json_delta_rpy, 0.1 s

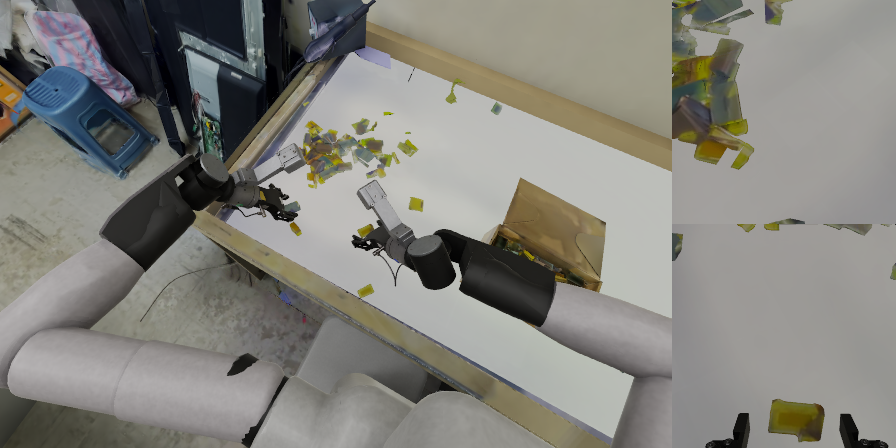R 371 211 25, 27 50 -82, 88 -48 0, 65. L 333 420 24, 39 -30 -87, -61 -79 -1, 49. Camera 108 162 747, 31 17 -94, 49 -87 1

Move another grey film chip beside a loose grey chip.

{"right": {"position": {"x": 0.5, "y": 0.1, "z": -1.8}}, "left": {"position": {"x": 0.5, "y": -0.6, "z": -1.6}, "grip": 0.71}}
